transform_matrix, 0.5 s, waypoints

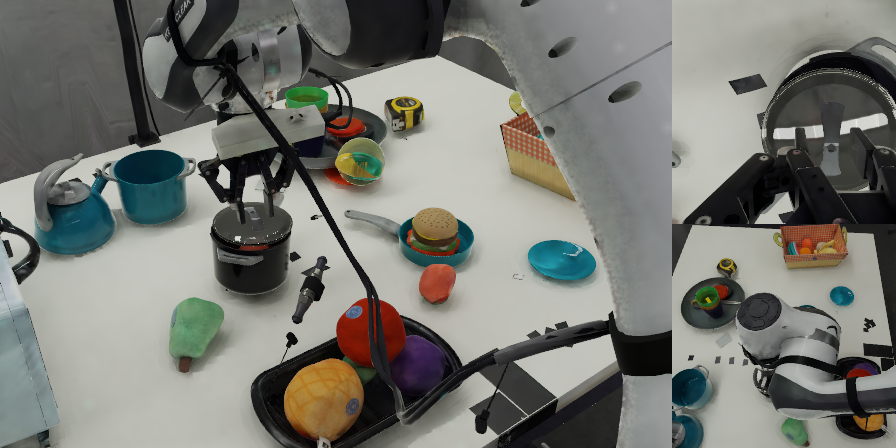R 698 -36 111, -2 -3 -100, 20 98 -3, 38. Camera -101 368 698, 68 -46 -57, -56 -83 0
matrix: -0.979 0.205 -0.019 0.698 0.205 0.978 -0.028 -0.036 0.013 -0.031 -0.999 0.111; gripper: 0.038

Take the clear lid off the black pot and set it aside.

matrix: -0.980 0.198 -0.004 0.700 0.198 0.980 -0.002 -0.034 0.004 -0.003 -1.000 0.110; gripper: 0.001
